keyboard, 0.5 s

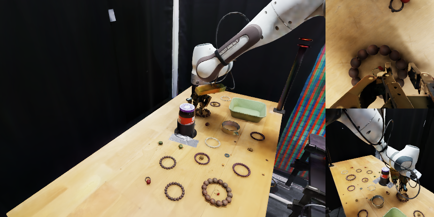R 185 465 771, 2 100 -2, -96 1 -29, 32. Camera 484, 0 50 87, 100 1 0

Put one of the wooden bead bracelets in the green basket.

-
